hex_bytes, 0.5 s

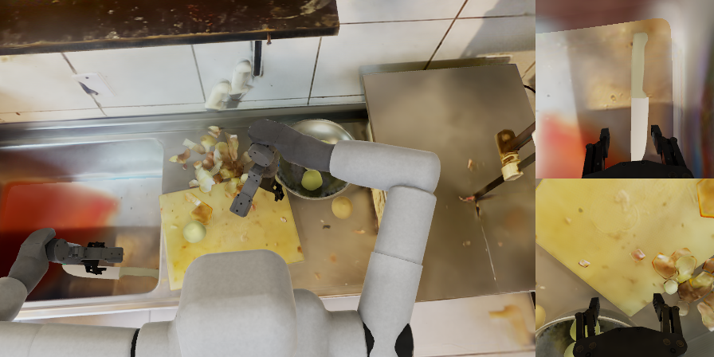R -6 1093 381, -2 100 -8, -88 2 48, 70. L -509 1295 229, 18 98 9, 2 8 -100, 55. Camera 1476, 0 93 36, 100 0 0

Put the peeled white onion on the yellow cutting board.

4F46037EF8CD7E56C800080972F5A68C66C77C13CB
